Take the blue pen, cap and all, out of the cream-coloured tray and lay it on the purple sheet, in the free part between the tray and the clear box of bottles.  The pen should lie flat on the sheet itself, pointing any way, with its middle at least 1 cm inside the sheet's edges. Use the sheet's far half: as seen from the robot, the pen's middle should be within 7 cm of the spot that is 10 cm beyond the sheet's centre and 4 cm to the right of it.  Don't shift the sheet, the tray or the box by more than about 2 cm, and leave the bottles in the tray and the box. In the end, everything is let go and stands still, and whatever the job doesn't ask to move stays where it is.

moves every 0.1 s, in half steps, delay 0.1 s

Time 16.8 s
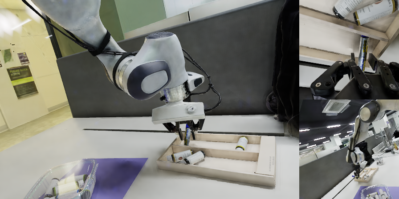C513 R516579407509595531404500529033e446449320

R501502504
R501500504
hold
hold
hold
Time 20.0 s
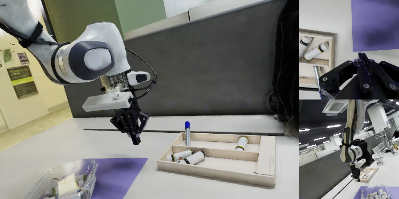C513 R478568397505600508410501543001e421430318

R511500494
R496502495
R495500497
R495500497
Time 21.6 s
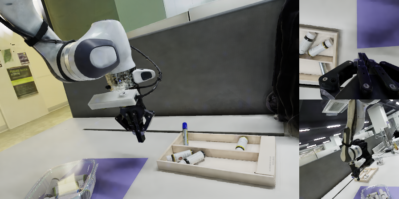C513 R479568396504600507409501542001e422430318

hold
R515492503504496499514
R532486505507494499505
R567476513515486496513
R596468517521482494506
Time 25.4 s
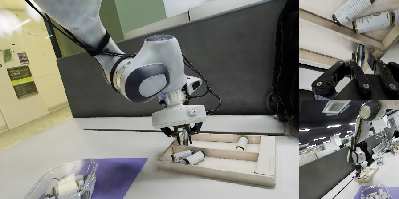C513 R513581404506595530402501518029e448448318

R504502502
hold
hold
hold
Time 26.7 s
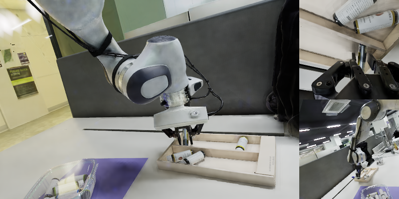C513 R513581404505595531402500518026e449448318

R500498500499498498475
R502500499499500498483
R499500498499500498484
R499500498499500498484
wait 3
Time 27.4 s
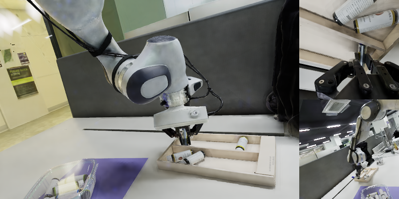C513 R513581405506595531402500518017e449448318

R502500496
R504482499
R505466503
R498442504
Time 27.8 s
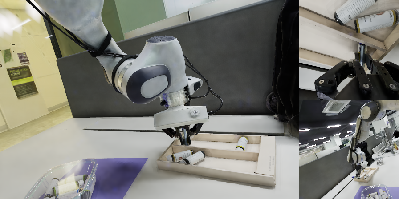C513 R514581405506595531401501517017e449448318

R490420503
R456406484494496505490
R423400462485490507490
R378414432474480509490
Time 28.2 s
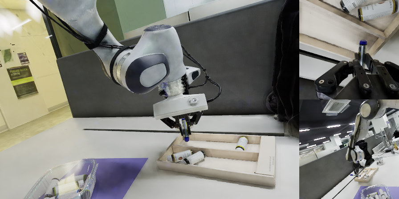C513 R513571407508595531401504514017e444442317

R346426409465474508490
R326446394461468506490
R318462385458466506490
R320484381461470506490
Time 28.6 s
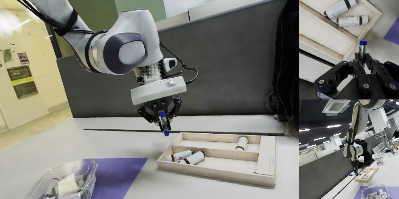C513 R493564399504599516400505496017e434431314

R326498381464472506490
R353524393474482506490
R377542406483492504490
R418564428490500503490
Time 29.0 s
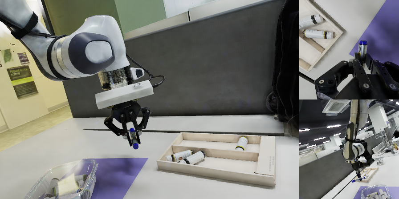C513 R470568386501600501402501482017e425425312

R451578450
R475572469
R489564483
R492548494
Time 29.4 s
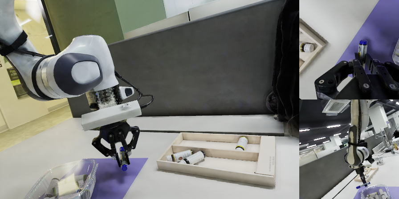C513 R465578380502600499402501481017e424427314

R493534498503506503490
R493516504503506503490
R494506505504506505490
R495500507504506505490
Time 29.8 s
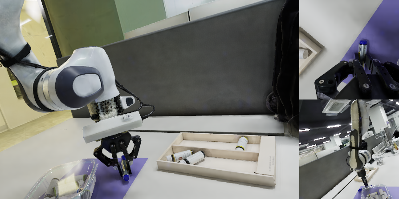C513 R465582379503600498402502480017e425429316

R495500507504506505490
R494500505502506506490
R494500505501506504490
R494500505501506504490
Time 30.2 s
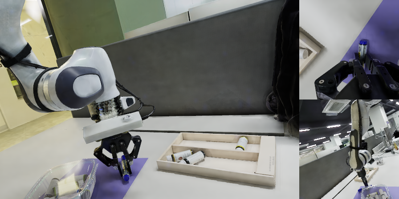C513 R465582380502600499402502481017e425429316

R495500504
R494500502
hold
hold
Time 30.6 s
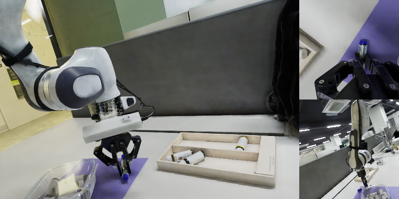C513 R464582380501600500401501483017e426429316

hold
hold
R500500497498498501514
R500500497498498501513
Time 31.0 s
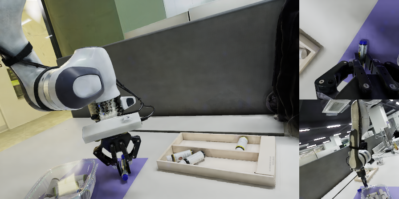C513 R464582380501600500401501483017e426429316

R500500497500498500513
R502500499500498500505
hold
hold
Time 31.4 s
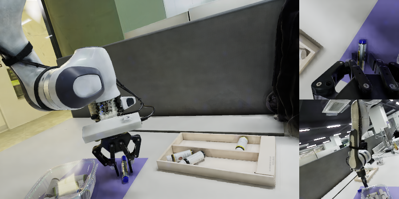C513 R464582380500600500401500483030e426429316

hold
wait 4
R499482498
R499462498
R499424498500500500513
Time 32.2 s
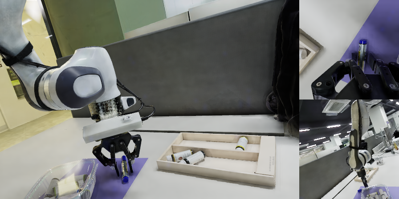C513 R464582380500600500402500483030e426428315

R499386498500500500513
R501366494499500498539
R498362488499500498531
R496388483497500497540
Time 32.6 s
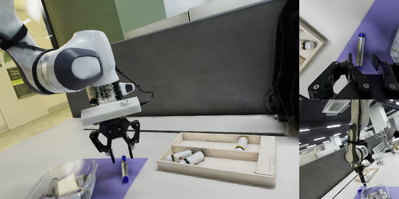C513 R465568383499600501402499482051e424423310

R491416476497502497533
R490450475496502495524
R490474475496504495516
R492488478496504495508
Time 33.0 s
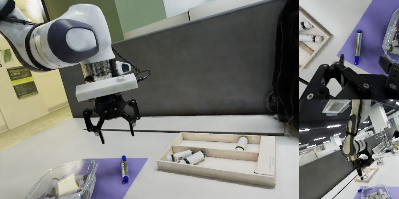C513 R465558383498600501402498481083e422418304

R492492481498504494500
R493492482498504494500
R495490484498504494500
R494490487
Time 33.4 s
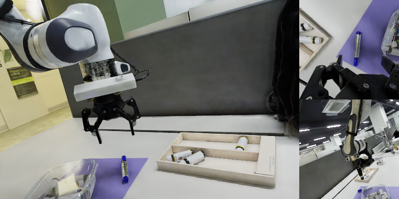C513 R465559381499600499402499482083e421417303

R496490493
R499492496
R502496499
hold
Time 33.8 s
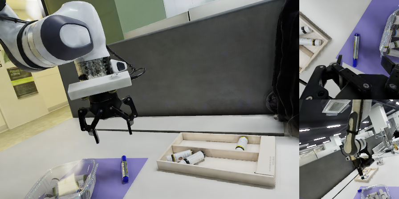C513 R464557380500600499401500483083e420416302

R503504503
R504504505
R504504505
R504504505
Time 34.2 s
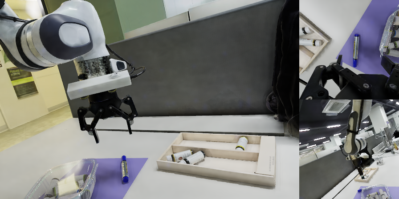C513 R464557380501600499401500483083e420416301

R503504503
R503506503
R501506502
R501506502
R501506502
R501504502
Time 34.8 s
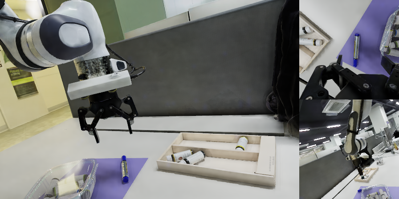C513 R464557380501600500401501483083e420416301

hold
hold
hold
hold
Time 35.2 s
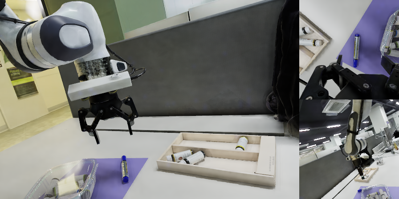C513 R464557380501600499401501483083e420416302

hold
hold
hold
hold
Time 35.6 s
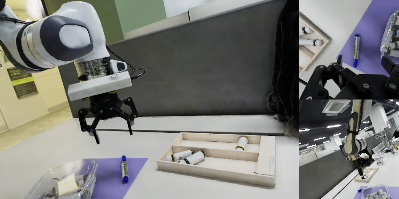C513 R464557380501600499401501483083e420416302

done
